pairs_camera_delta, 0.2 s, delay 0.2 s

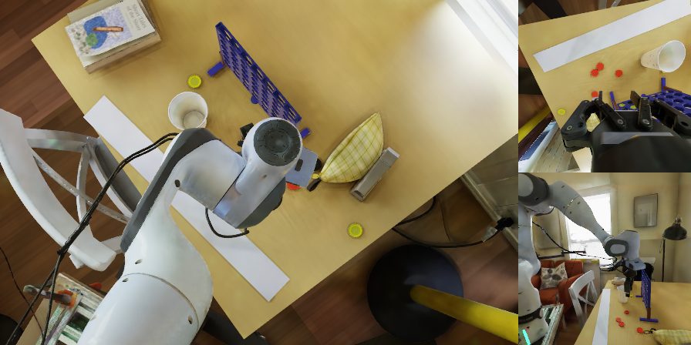R -4 -20 1096, -9 7 99, -42 -91 3, 66. Camera 1266, 0 -12 -99

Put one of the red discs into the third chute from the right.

position x=+0 y=+29 z=+44 rotation rx=-5.8 ry=-12.4 rz=+4.8 grip=-1
